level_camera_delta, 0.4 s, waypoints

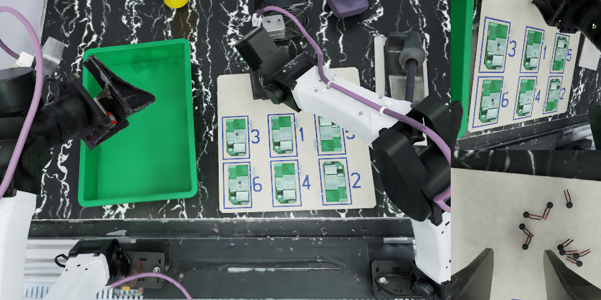R 28 804 401, -8 80 59, 99 2 12, 34. L -206 593 263, 44 61 66, 71 -68 16, 87. Camera 850, -8 95 30, 100 8 0

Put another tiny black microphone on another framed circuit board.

R500508503501498500499 L500500500500500500501
